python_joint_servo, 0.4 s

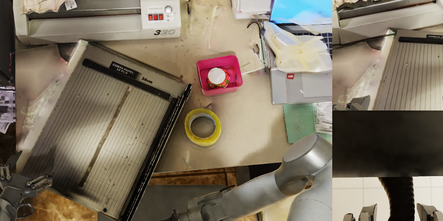R joints -11 64 -110 89 -53 -7 51, 78 146 47, -24 97 1, 0 -1 100, 50. L joints 117 -70 -72 -137 -23 32 32, 294 328 178, 79 -22 -58, -27 -96 0, 89. Camera 113 -1 1287, 26 0 -96, -1 -100 0
right.servo_j([-0.185, 1.119, -1.921, 1.546, -0.930, -0.115, 0.895])
right.gripper.move(0.050)
left.servo_j([2.050, -1.219, -1.262, -2.386, -0.408, 0.563, 0.552])
left.gripper.move(0.089)

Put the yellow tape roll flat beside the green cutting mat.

right.servo_j([-0.185, 1.120, -1.924, 1.543, -0.930, -0.116, 0.898])
right.gripper.move(0.068)
